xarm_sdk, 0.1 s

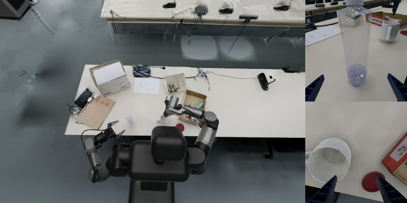R 368 -122 151, 4 -7 -100, 40 -91 8, 64. L 251 328 128, 65 -73 -21, -75 -66 -1, 101. Camera 13 44 1285, 39 0 -92, 4 -100 1
right.set_servo_cartesian([367.7, -122.5, 151.1, 175.5, -0.8, 23.7])
right.set_gripper_position(536)
left.set_servo_cartesian([251.1, 328.3, 128.0, -177.7, -77.6, -50.9])
left.set_gripper_position(850)

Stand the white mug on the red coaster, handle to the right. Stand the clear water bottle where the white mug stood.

right.set_servo_cartesian([369.8, -109.4, 154.5, 174.6, -0.2, 24.6])
right.set_gripper_position(542)
left.set_servo_cartesian([248.9, 327.8, 125.9, -179.0, -77.3, -49.8])
